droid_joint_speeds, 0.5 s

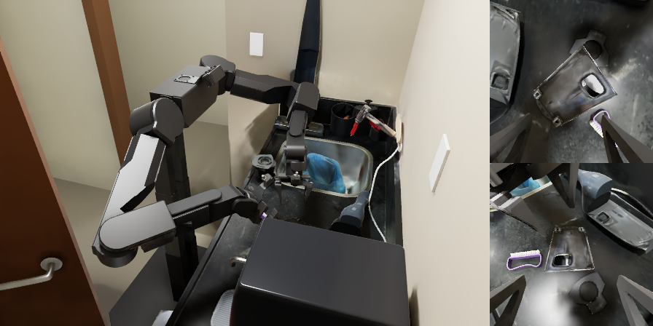R joints -29 64 51 -125 -60 0 38, 459 -169 200, 46 61 -64, 80 -60 0, 99. L joints 73 -20 -95 102 73 9 -56, 508 -59 167, 14 -43 -89, -96 -28 -1, 75. Torso joints 0. Base. Camera 687 -985 959, -29 77 -56, 94 35 0

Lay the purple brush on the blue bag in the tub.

[0.00, 0.00, 0.00, 0.00, 0.00, 0.00, 0.00, 0.00, -0.36, 0.01, -0.05, 0.47, -0.41, 1.23, -0.16, 0.26, 0.000, 0.000, 0.000, 0.000]
